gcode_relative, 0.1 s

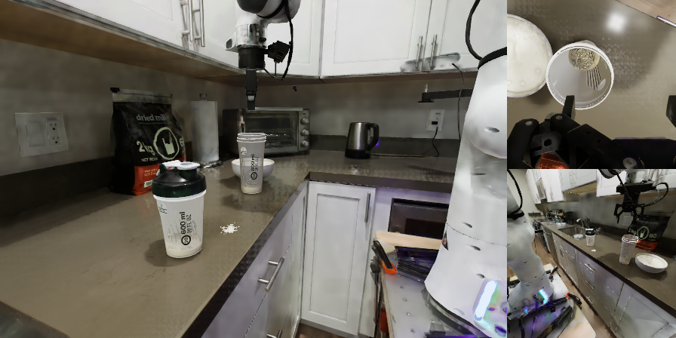R 514 -168 261, 0 0 -100, -37 93 0, 88. Camera 228 524 261, 36 -90 -23, -93 -37 0

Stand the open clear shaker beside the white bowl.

M2
